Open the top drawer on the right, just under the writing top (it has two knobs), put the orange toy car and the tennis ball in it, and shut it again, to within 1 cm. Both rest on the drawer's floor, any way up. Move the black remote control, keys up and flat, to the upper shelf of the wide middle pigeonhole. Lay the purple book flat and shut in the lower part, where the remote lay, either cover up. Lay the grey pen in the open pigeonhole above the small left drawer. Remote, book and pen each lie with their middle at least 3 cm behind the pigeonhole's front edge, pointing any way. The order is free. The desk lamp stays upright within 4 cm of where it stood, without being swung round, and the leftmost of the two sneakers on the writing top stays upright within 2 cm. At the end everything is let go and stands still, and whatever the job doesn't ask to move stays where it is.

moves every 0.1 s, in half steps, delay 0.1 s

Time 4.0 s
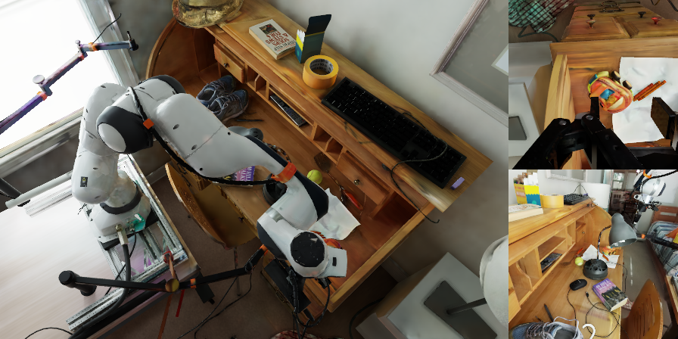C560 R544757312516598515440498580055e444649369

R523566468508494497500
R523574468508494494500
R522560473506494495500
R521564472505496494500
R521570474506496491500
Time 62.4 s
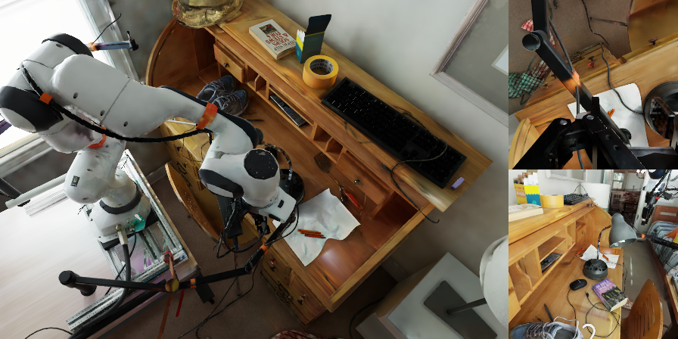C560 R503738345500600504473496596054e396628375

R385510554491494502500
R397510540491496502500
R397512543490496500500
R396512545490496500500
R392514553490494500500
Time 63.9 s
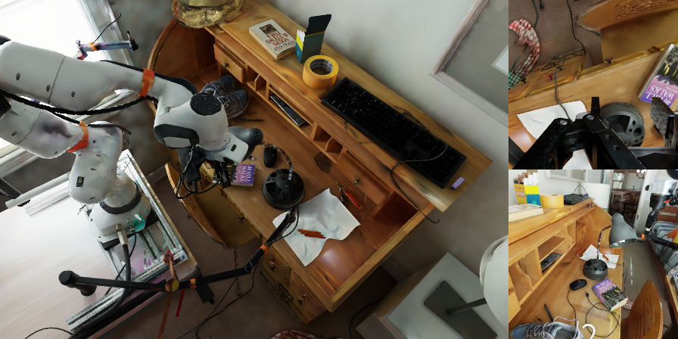C560 R475738381503600499465502594054e360634379

R411522552496498505500
R408526561496496505500
R420524543496498505500
R421526542496498505500
R422526546498498507500
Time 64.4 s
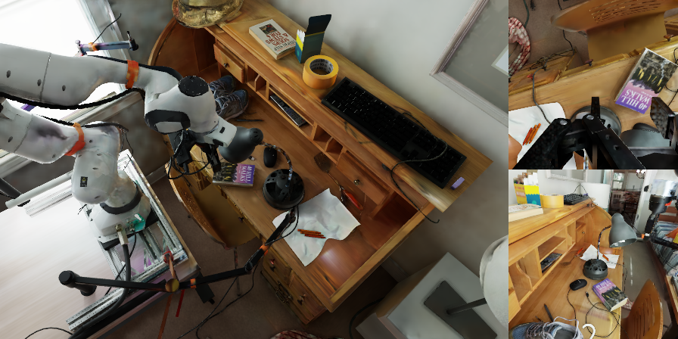C560 R468739395504600499463502593054e353637377

R420530557498496507500
R429528538498498507500
R432530539496498508500
R436530541496498508500
R435532554496498508500
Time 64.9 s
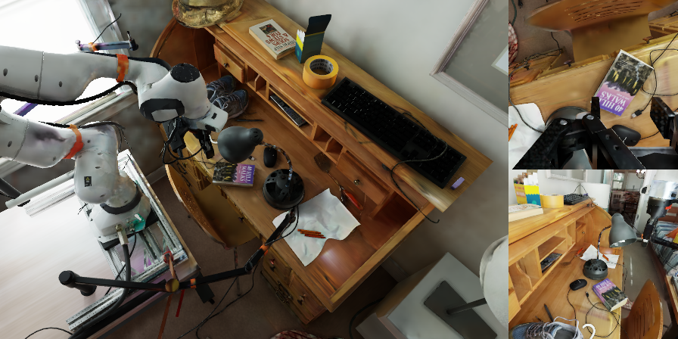C560 R461741409503600501460500592054e350638374

R444532535495498506500
R452534539495498506500
R458536544496498508500
R462540556496498508500
R471536542496498508500
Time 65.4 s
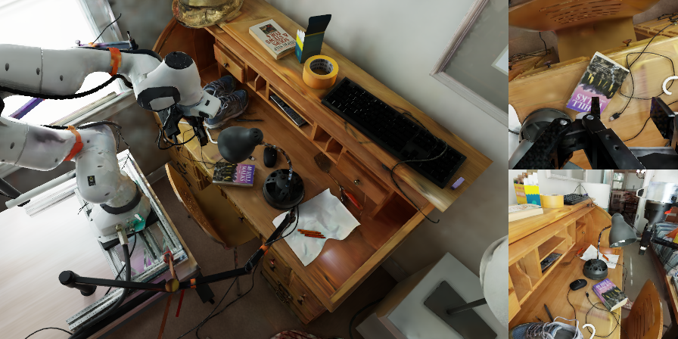C560 R454743423502600502458499591054e352637373

R479538546494498509500
R488540551494500509500
R492542563493500510500
R492538546493500510500
R500540547493500510500
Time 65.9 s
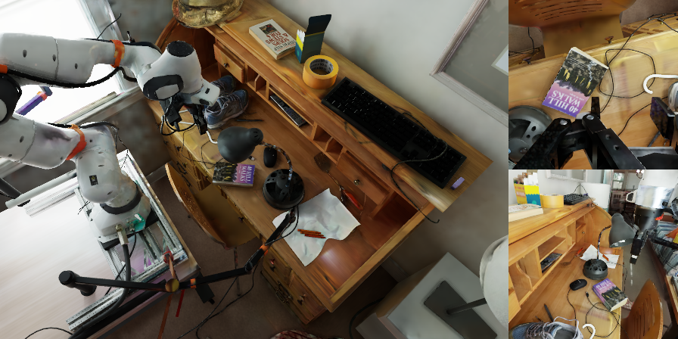C560 R453746437500600501456499590054e361633377

R512542549492500513500
R519546556492500513500
R518542537491500512500
R533544530488500511500
R548544527486500511500
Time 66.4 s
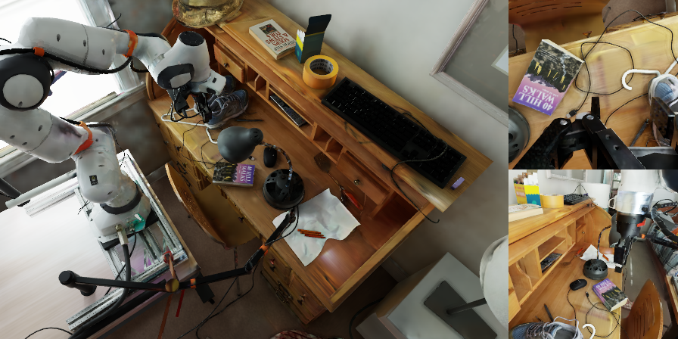C560 R455750452495600502455496589054e377629384

R558544527484500509500
R550542517484500509500
R547540512486500508500
R541538504486500508500
R537532500485500506500
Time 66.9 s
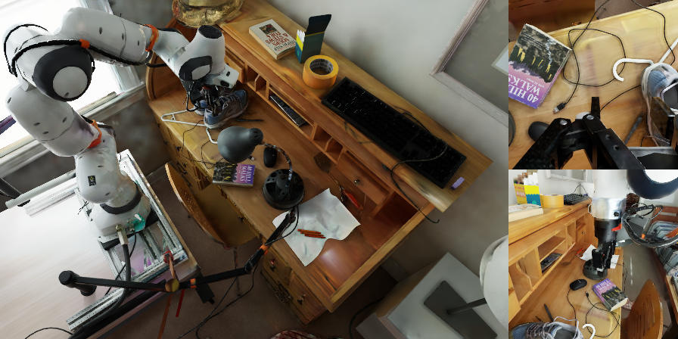C560 R463754463490600500456496590054e394629390

R531528492486500505500
R525524484486500505500
R521522474485500504500
R519520468485498504500
R515518466484498505500
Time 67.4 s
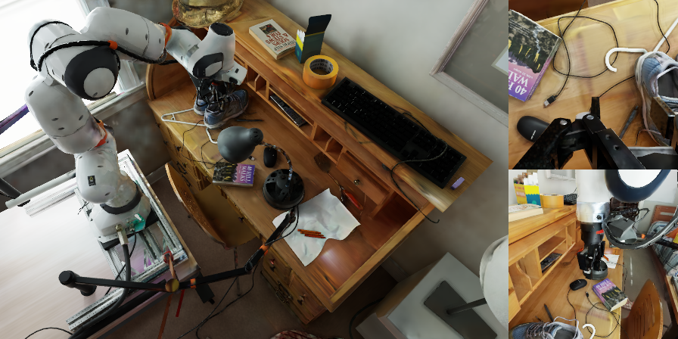C560 R467757469488599500457494590054e405631393

R514516465484498505500
R512516463482498503500
R510514460484498502500
R506514455484498502500
R503512450484498502500
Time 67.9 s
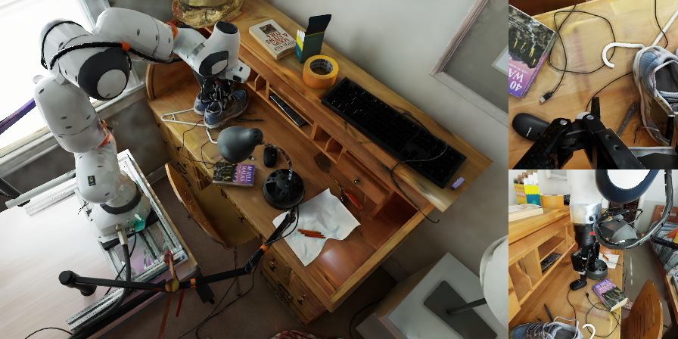C560 R469758472487599500457494590054e409632395

R502510446484498502500
R501510444484498502500
R501508444486498501500
R502508453487498500500
R500506467492498499500
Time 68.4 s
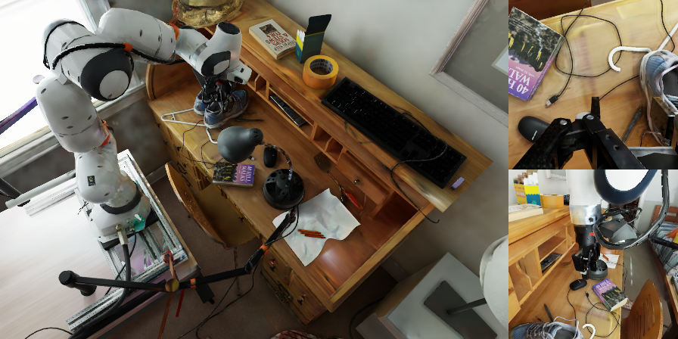C560 R470759468486599495456498590054e410632395

R496504481
R493502490
R495498496
R498496497
R499494498
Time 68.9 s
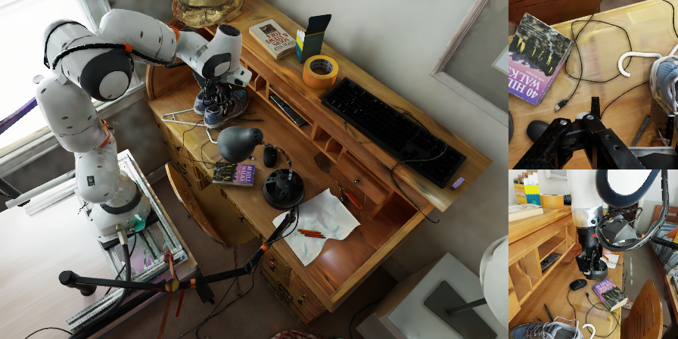C560 R469760466485599493456500590054e410632395

R502494499
R500496500
hold
hold
hold
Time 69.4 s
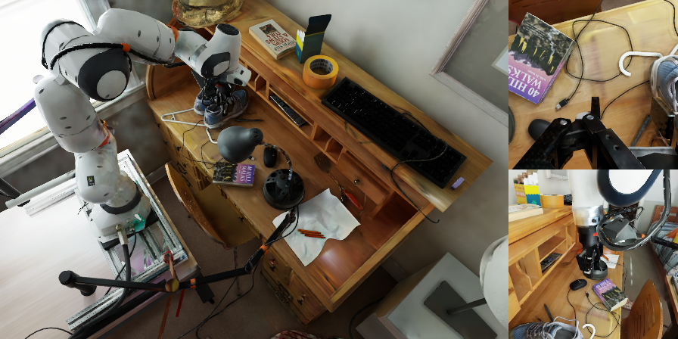C560 R469759465486599493456501590054e409632394

hold
hold
R500526507509514496535
R498550511517526492535
R498570514524536489532
R496580515527542490522
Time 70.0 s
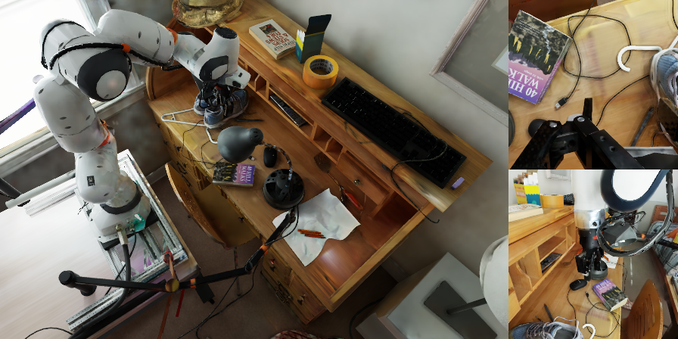C560 R469764467490599499464498593076e410632394

R496582515529544488513
R498584517529546488500
R499586518530546490500
R498586521530546490500
R498586521527546490500
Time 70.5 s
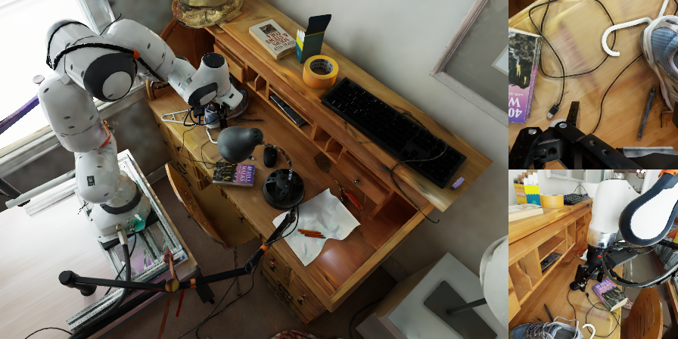C560 R469778468502598517489483598089e414634396

R499586518526546488500
R503586510522548489500
R506586501518548487500
R512580489512548486500
R516576481506550485500
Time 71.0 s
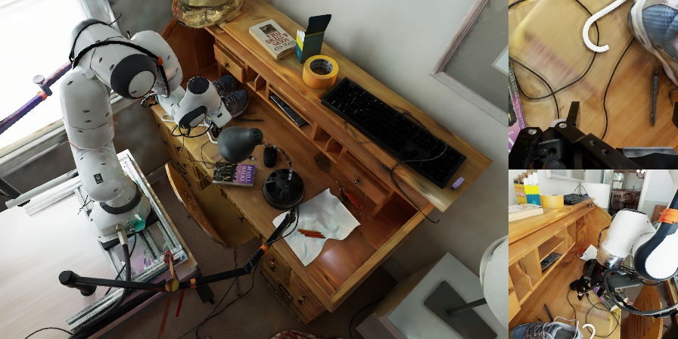C560 R469790470517594528515469594089e421640405

R522566466496550485500
R526558455491550484500
R534546445484548485500
R540534440479548486500
R543526438473542488500
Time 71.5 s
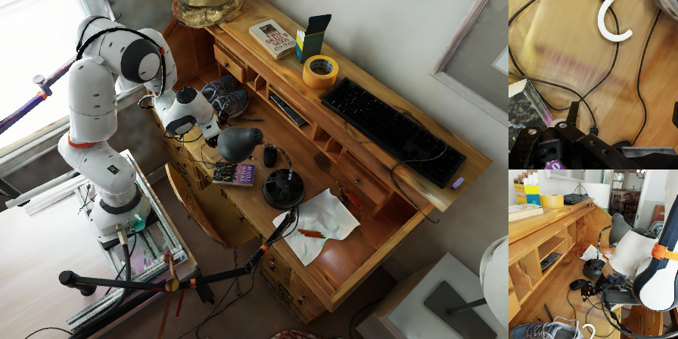C560 R471799460532594516543471586089e415646420

R535516456477528492500
R536512458475522494500
R534506469480514493500
R544502455474520492500
R547498442468526491500
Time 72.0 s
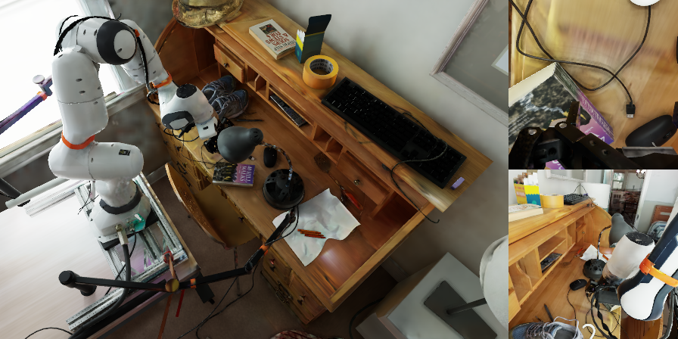C560 R473801451533594497557482580089e396651433

R552494436466530488500
R556488445466528485500
R556488455468522484500
R551488472476514485500
R549486478480510487500
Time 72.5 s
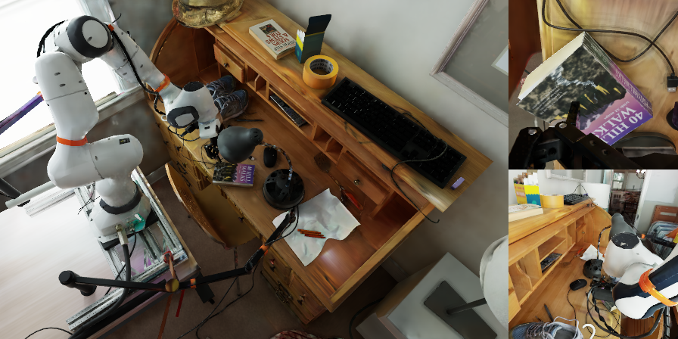C560 R476801439531592476571495570089e379661441

R542486483483508490500
R538484487484508492500
R534484489487506492500
R532482493487506492500
R530482493487506492500
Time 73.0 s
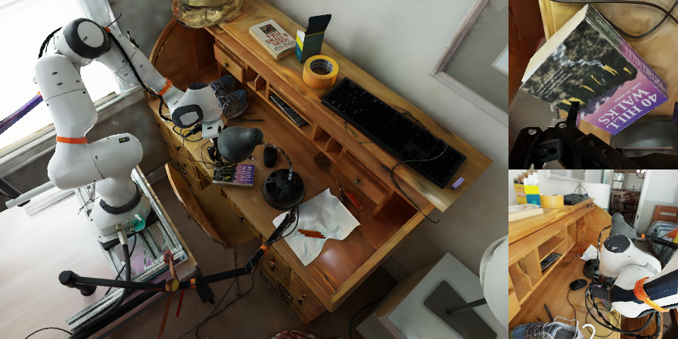C560 R479801433530589467576499565089e375667445

R529482496487504492500
R529482498490502493500
R526484505492500493500
R524484509492498493500
R522484513495498494500
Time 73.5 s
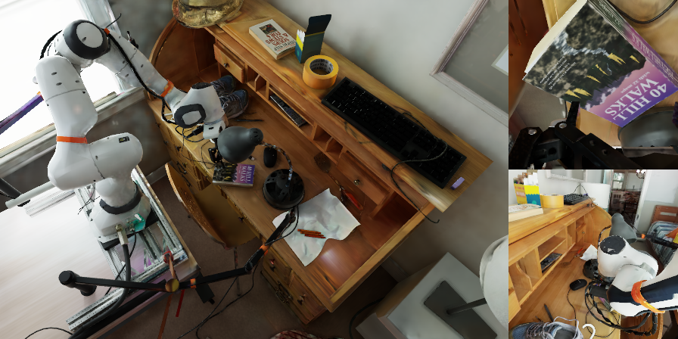C560 R481801431530588462578501562089e373670447

R521484514495498494500
R519484516496498495500
R519484516496496495500
R517486512496496495500
R510492507
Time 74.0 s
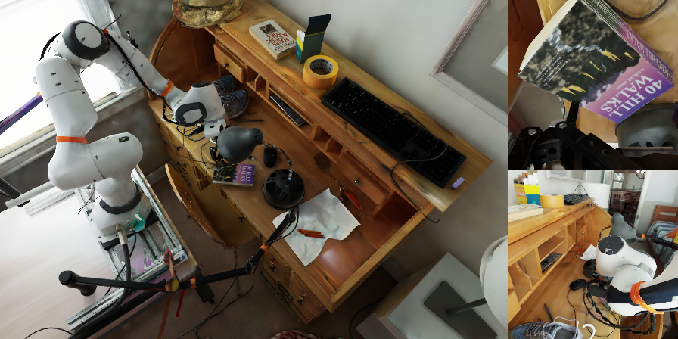C560 R482800432531587461578500563089e372672447

R506496501
hold
hold
hold
hold
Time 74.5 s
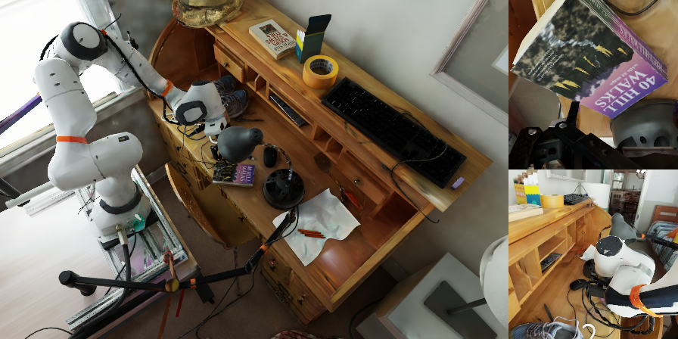C560 R483799432533585460577500564089e372674448

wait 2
R513510478
R529520456
R543530438
R555542426501500502500
R556550425
R552548439
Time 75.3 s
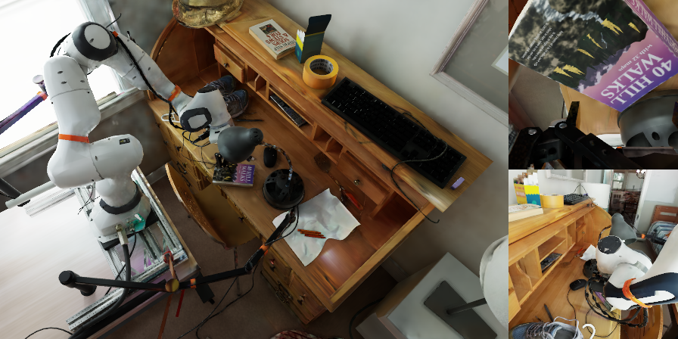C560 R490803421531585457579501561089e381675450

R547556452504494499500
R542562463504494499500
R539574468504494499500
R537580470503494498500
R529562478503494498500
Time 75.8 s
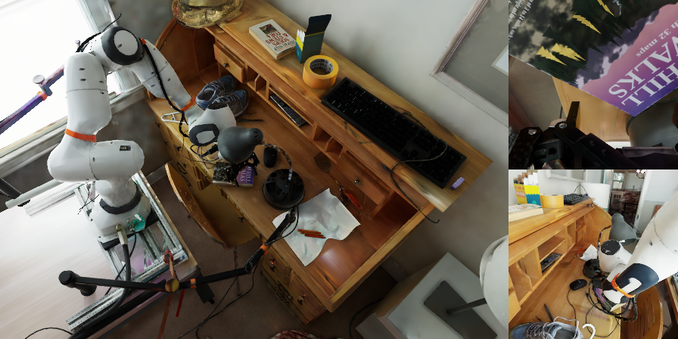C560 R496813412530586458579502561089e396678452

R520540487
R506520508502492496500
R492510526503488498500
R481508534503484498500
R475504536503482498500
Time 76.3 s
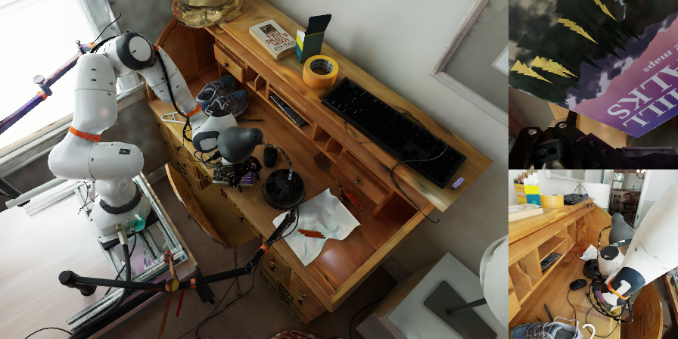C560 R497818413531586459578502563089e401681453

R469502538502478496500
R463498538503476498500
R452498543502472499500
R444496549503470500500
R438494554503466500500
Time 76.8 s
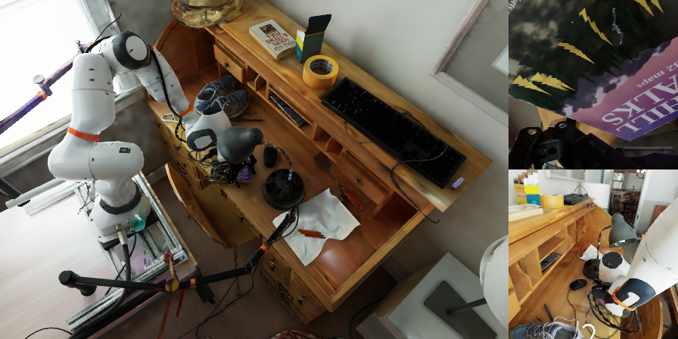C560 R493819420538585463569501573089e397681453

R433492558504464502500
R432490556504464502500
R432490556504466502500
R434490552502468503500
R439488546502470503500
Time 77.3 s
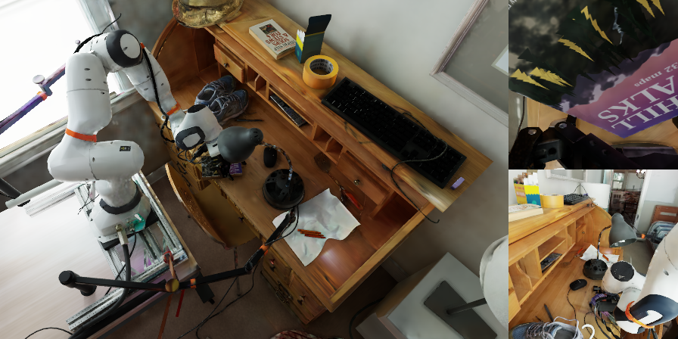C560 R484819431544585471554501584089e391679453

R446490538502472503500
R461490524501480502500
R466490518501482502500
R470488517501484502500
R469490518501484502500
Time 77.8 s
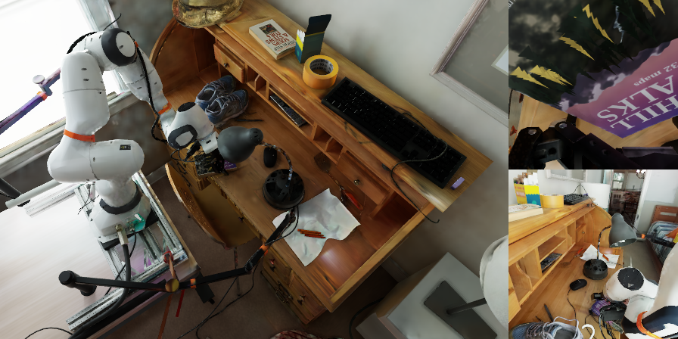C560 R479819436547585476545501589089e388677452

R469490518501484502500
R469490518501484502500
R469490518501484502500
R469490516501486502500
R472490513502488503500
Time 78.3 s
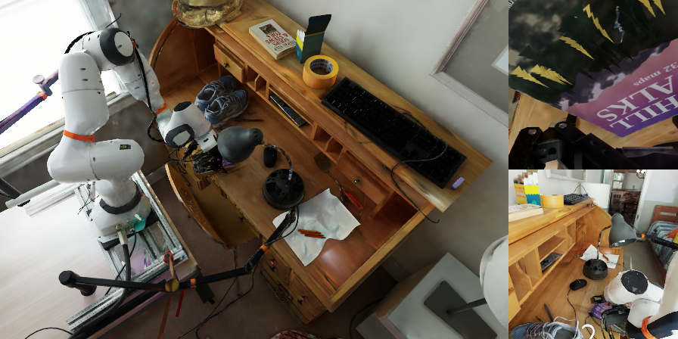C560 R477819439548585478540500592089e386677452

R476490508502490503500
R481490504501490502500
R482490503501492502500
R484490502501492502500
R484490502501492502500
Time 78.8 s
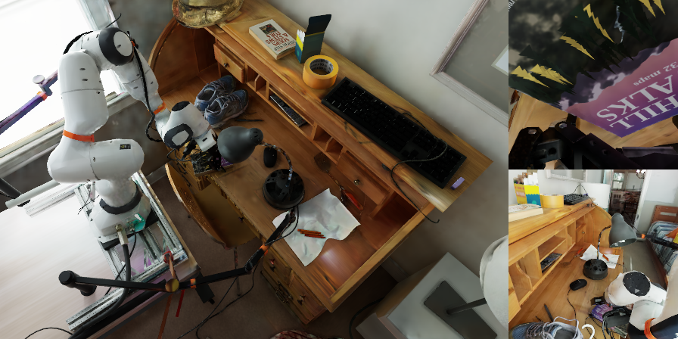C560 R476819440549585480538500592089e386676451

R486492501501494502500
R492494499
R498496497
R502498496
R505500496
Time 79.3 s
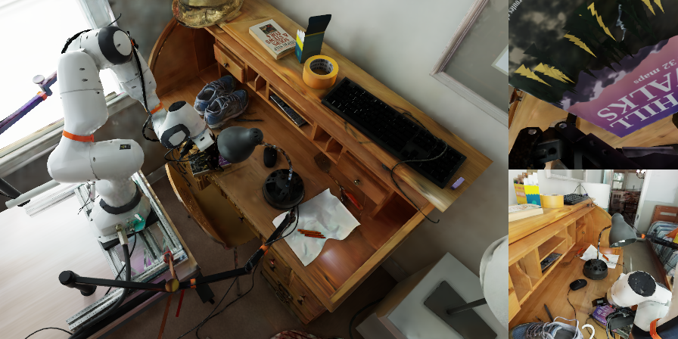C560 R473818440548586482535500594089e386674450

R505500496
R506500498
hold
hold
hold
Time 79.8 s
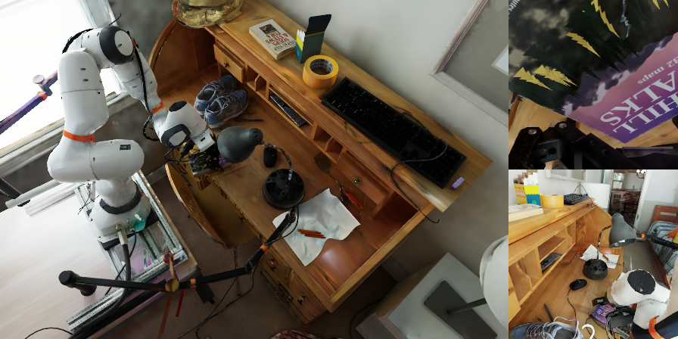C560 R474818440548586481536500593089e387672449

hold
R496454505499492498500
R490408510500482497500
R482396533508472504500
R468404551516466515500
R464428565524462525500
R470442570528460531500
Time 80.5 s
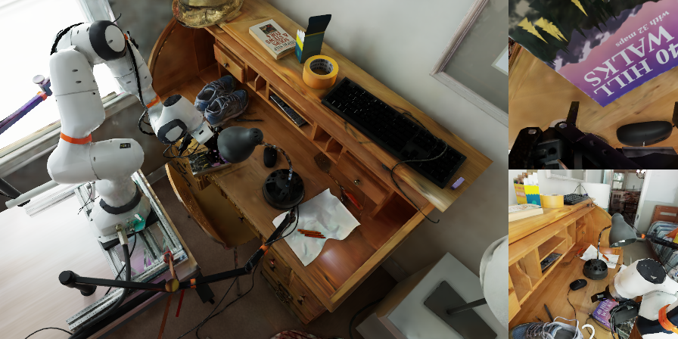C560 R472805447549587493520497598089e391661441

R480452573531460534500
R485452574532460533500
R487452572528460531500
R484456569524458529500
R487458562515454526500
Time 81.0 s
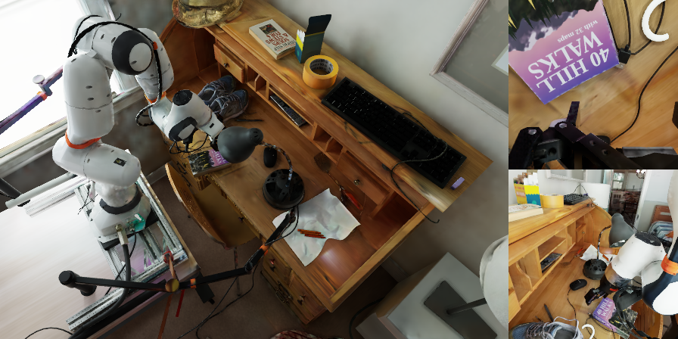C560 R471798462531593522495479598089e415646420

R490466553506456525500
R495476536500470520500
R511474524488470514500
R516472521479466508500
R525466514468462501500
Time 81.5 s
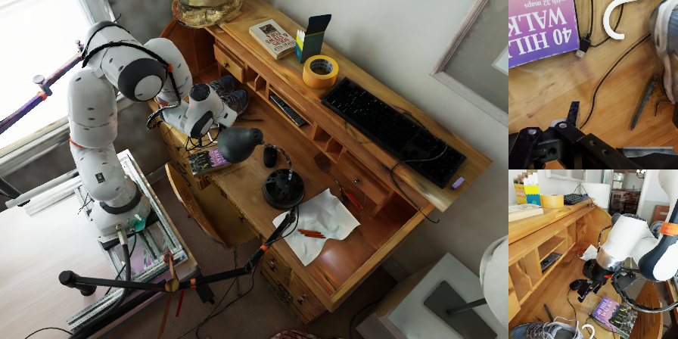C560 R474789471515594530473475593089e426641402

R537460502462462496500
R542460489456464491500
R544462482454468485500
R546466475451470482500
R547472472452472479500
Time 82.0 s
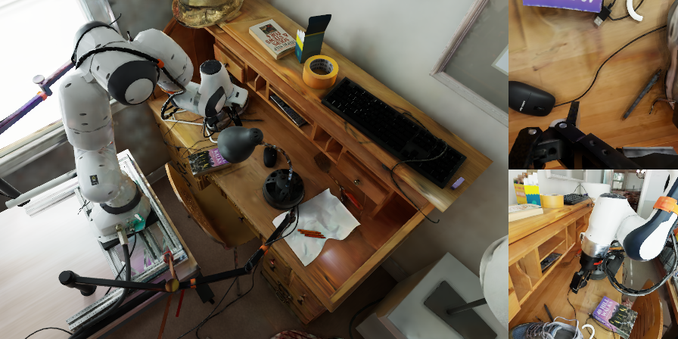C560 R483780471518598512450498586089e422638398

R550478473452474476500
R552482473454476472500
R554488475456478471500
R553492478456480468500
R554500482458480467500
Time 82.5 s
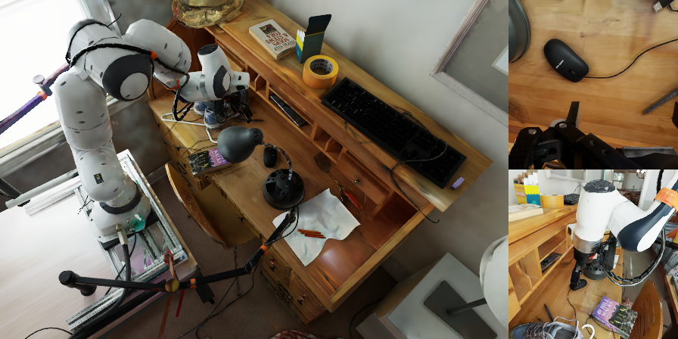C560 R492774467533594493435529571089e420637400

R556506485461480464500
R556514488462480463500
R557520490464480462500
R557526492464480462500
R556528498466478461500
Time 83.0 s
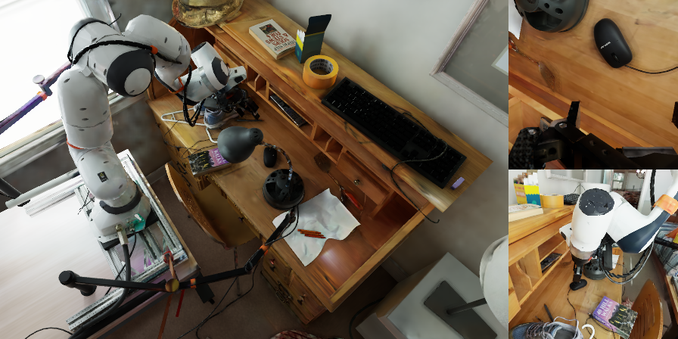C560 R500772465554582481433556549089e420639404

R556530501467478460500
R555530504470476457500
R555532504472476456500
R555534506472474456500
R553534508474474455500
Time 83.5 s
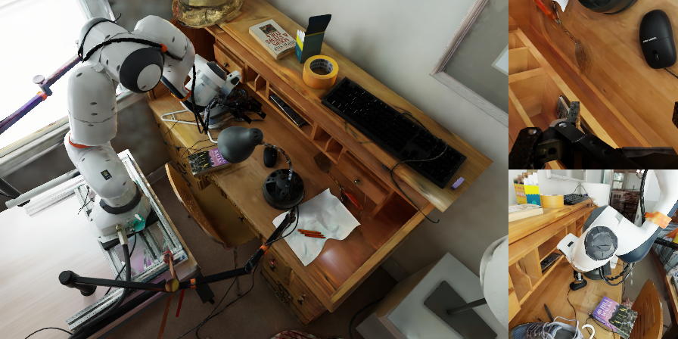C560 R508774464574563478441577524089e423644411

R553534510474472455500
R552534513476472455500
R551532514476470455500
R549530516478470457500
R543528518481472462500
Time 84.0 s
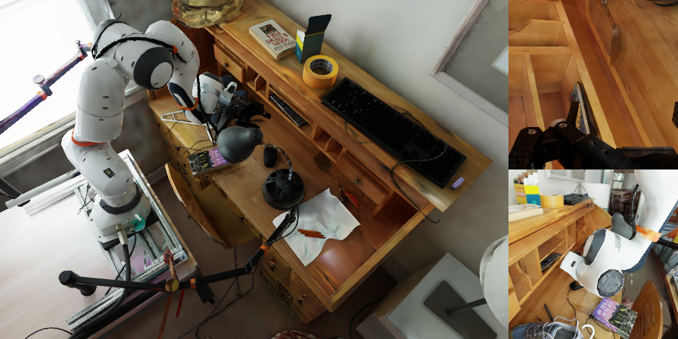C560 R516778463590540483459591498089e427650419

R537526520486476465500
R527520520492484473500
R526518521495484476500
R524516522495484476500
R524514519495482476500
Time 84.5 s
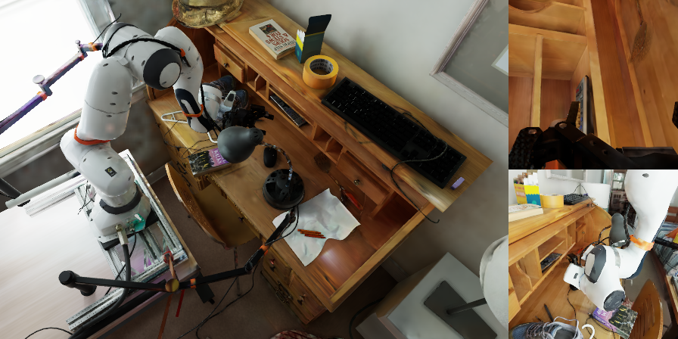C560 R521780463595528488471594485089e430656424

R524518519495480476500
R522518519498482477500
R516516518500486480500
R510514520504488485500
R507510522504490489500
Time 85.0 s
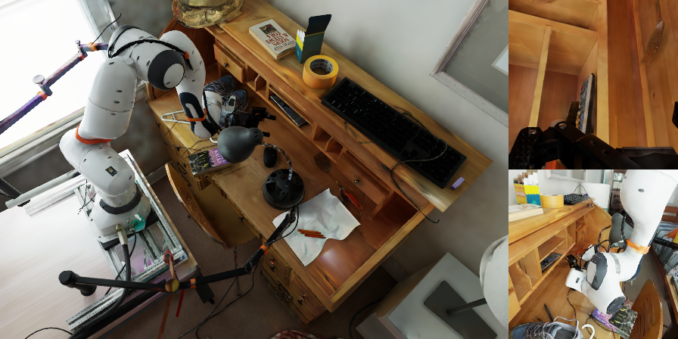C560 R523782463598520492479595478089e431659427

R506508521504490489500
R504506519507492490500
R506508518506492491500
R504510515506494491500
R503508510505496494500
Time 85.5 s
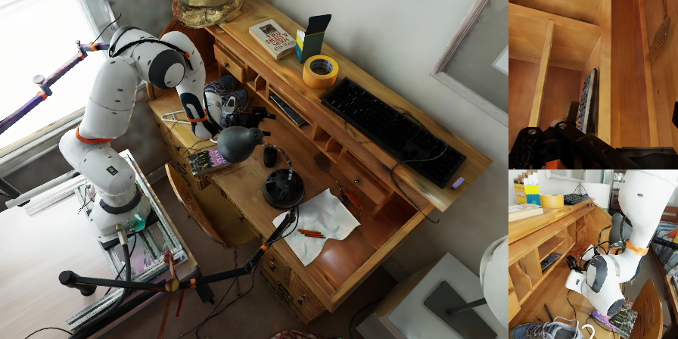C560 R524782465598517496482596478089e431661428

R502506506
hold
hold
R500496497
R499496496
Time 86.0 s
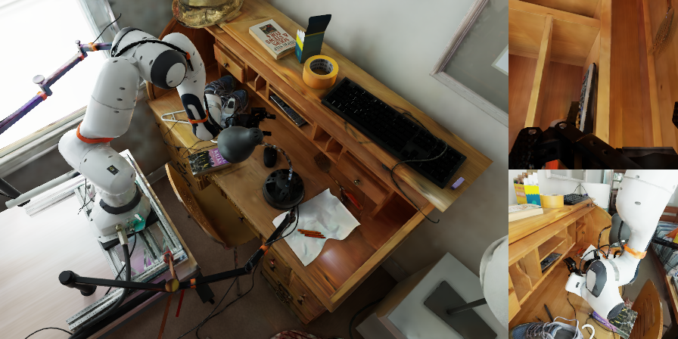C560 R524783466599515497485597480089e431663430

R498498497
R498498497
R498498497
R498498497
R498498497
R498498497
R522500496497502502500
R548502494
R571504494494504502500
R586512495492506503500
R567518500491504504500
R564526505491502504500
